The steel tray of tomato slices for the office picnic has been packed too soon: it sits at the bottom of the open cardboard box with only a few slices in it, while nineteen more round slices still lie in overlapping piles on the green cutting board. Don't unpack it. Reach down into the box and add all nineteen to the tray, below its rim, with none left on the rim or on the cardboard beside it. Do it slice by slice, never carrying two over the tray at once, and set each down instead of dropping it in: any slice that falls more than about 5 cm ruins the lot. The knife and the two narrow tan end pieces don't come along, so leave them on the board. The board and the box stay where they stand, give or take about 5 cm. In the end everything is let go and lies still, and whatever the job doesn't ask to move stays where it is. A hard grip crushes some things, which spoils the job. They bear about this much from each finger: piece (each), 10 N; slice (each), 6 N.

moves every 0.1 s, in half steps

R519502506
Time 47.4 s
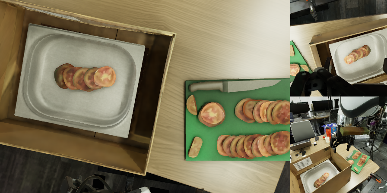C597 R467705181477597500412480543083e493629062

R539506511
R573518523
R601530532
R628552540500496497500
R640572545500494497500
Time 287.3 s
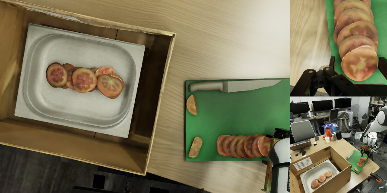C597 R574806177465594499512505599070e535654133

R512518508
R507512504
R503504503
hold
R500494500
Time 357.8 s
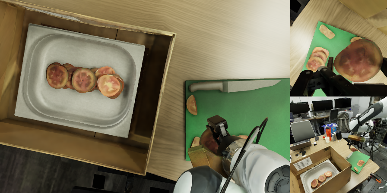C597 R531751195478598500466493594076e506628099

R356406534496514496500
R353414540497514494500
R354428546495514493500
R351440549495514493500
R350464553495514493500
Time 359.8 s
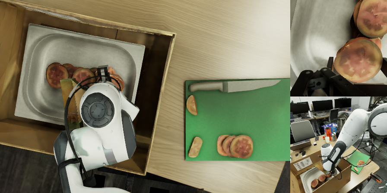C597 R460796222491600502487497599076e491650142

R502542513
R503528511
R505514510
R503506508
R505502507
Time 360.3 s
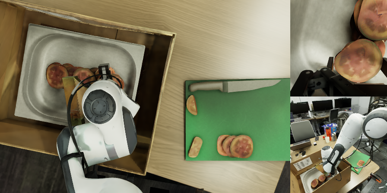C597 R460801223491600502487497599076e491654145

R505500507
R506500505
R506500505
R506500503
hold
hold
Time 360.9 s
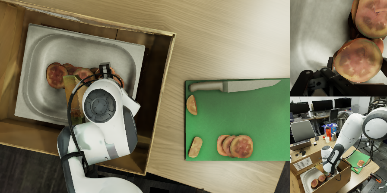C597 R460801224491600503488496599076e491654145

hold
hold
R499500499500502500506
R500498500500502500506
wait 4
R500478497
R500458497
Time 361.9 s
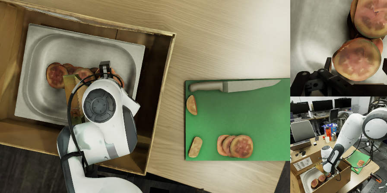C597 R460801224492600503489496599082e491653144

R504418496
R507384490
R516346479497496500500
R522322469496494502500
R535312456494488503500
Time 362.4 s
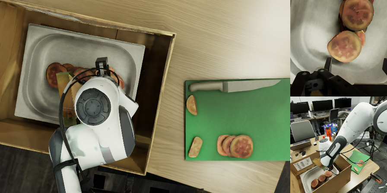C597 R462781227493600504488495599082e492645135

R547312445495484506500
R560322433495480509500
R570330428495476509500
R582346421496472510500
R592356416496470510500
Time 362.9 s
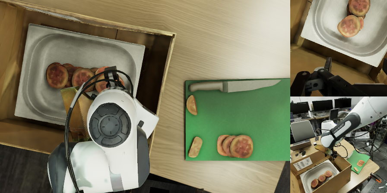C597 R473752223491600502480496598082e496633117

R607382408498466511500
R621404402498464511500
R634444397499460513500
R639474394499458516500
R639506394501456517500
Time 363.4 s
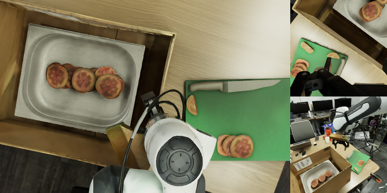C597 R500735209487599498459496591082e500627098

R636524397501456517500
R629542401504456517500
R625552406504458517500
R617566412504460517500
R612578421507462517500
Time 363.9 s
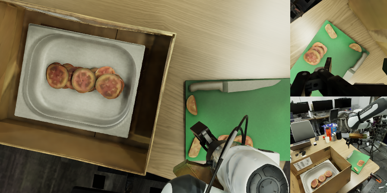C597 R528744192482598494439494579082e504627095

R606596431508466515500
R602614444509468514500
R594632453508472512500
R589644459506476511500
R576656466508478510500
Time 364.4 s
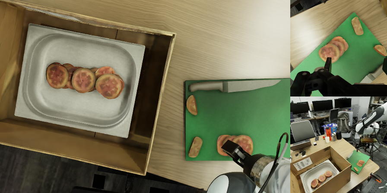C597 R548764180477597492427488568082e511630104

R568664472506480508500
R551660482507484507500
R540654488506490505500
R530632500504492504500
R520616507506494503500
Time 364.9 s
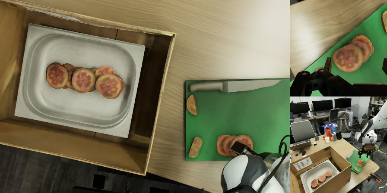C597 R557791174475596490423487563082e519638122

R512590514507496504500
R505570515507498504500
R504542514507498504500
R504522514509498502500
R502510513509498502500
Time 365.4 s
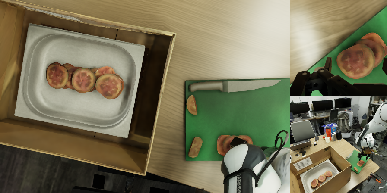C597 R558801175475596489423487562082e523645130

R501504511509498502500
R499504510509498502500
R499504510507498504500
R500504506506498503500
R500504503
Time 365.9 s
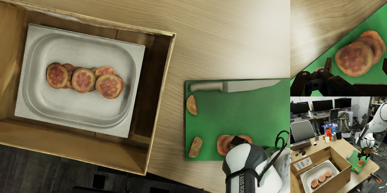C597 R558801176474596492422484561082e524645129

hold
hold
hold
hold
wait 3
R501502501499514499500
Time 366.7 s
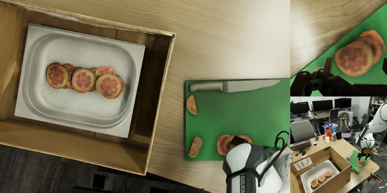C597 R558802176474596493422484561082e525645130

R501504501497528497500
R501508501494540497500
R500512500493546496500
R499516499490550496500
R499518499490550496500
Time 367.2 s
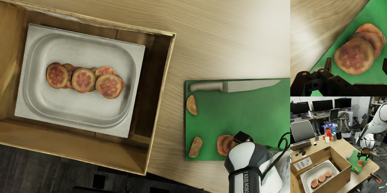C597 R558803177474596497438486577082e525646131

R497520497490538496500
R496520499493526496500
R496520499494516497500
R494520500497510497500
R494520503497508497500
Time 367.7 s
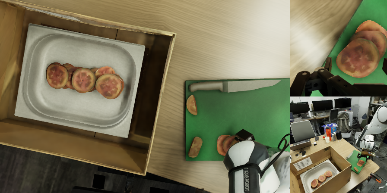C597 R558807177475597498448488585082e526648133

R496520504497506497500
R495520506497506500500
R496516507
R497512506
R499506504
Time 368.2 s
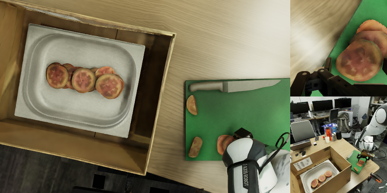C597 R558810177475597497449489585082e526650135

R499502504
hold
hold
hold
hold
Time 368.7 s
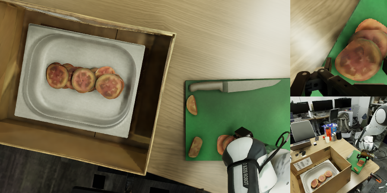C597 R558810177475597498450489586082e526650135

hold
hold
R500502500499498499500
R499502501498496496500
hold
hold
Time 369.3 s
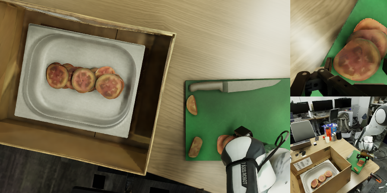C597 R557810178475597498451489586082e526650135

hold
R501502496
R503500494
R503500494
R503500494
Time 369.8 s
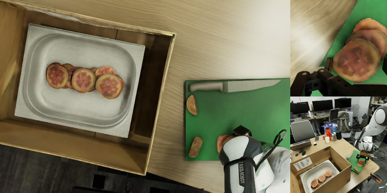C597 R557810178476597497450490586082e526650135

R501500496
R501500496
R501498496
hold
hold
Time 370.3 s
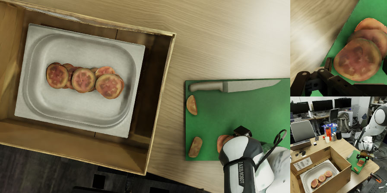C597 R558810178476597497449491586082e526650136

hold
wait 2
R500468497
R503436494
R501438496
R493444496
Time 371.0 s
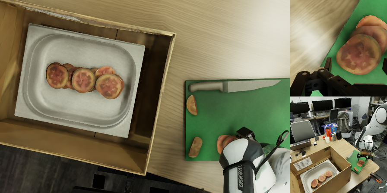C597 R560807178479598496449492585082e524648134

R486460495500500506500
R484474494499500507500
R485484492499500507500
R487486494499500507500
R491486498
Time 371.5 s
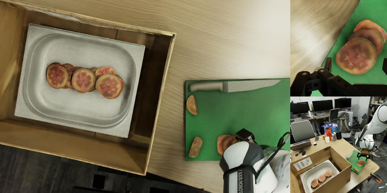C597 R558804177477597496449492586082e523646132

R496488499
R497490500
R500496500
hold
hold
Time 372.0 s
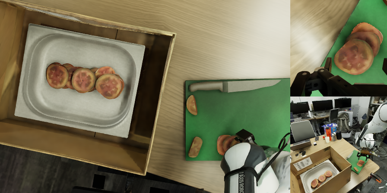C597 R558802177476597496449491586082e523645130

R503504500
R503504500
R503504500
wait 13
R503500503
R503500503
R502506504501502499500
R502512504500506500500
R503518506500508500500
R503522506500510500500
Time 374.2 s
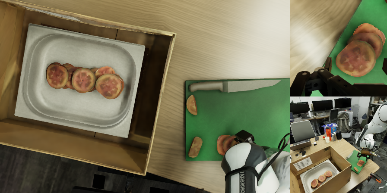C597 R558804176475597496449491586082e524646131

R503522508501512501500
R502522510503510500500
R502522513503510500500
R501524511503508497500
R501522511503506497500
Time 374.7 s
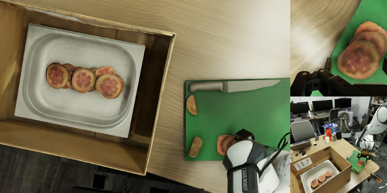C597 R558807176474597496451491587082e526648133

R501522511503506497500
R501522511503506500500
R501516511503506500500
R503512511504506498500
R505506510504504498500
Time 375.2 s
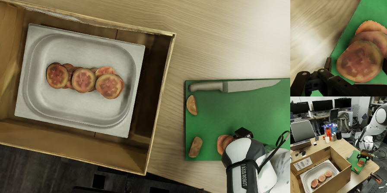C597 R557810176474597495452491587082e527650134

R503504508
R502502507
R502502507
R500502506
R500502503
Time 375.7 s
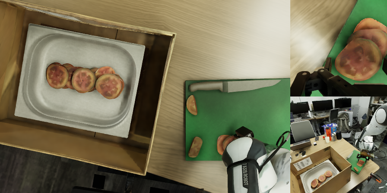C597 R558810177475597497453490588082e527650135

hold
hold
hold
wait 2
R500500500500500500493
R500500500500500500493
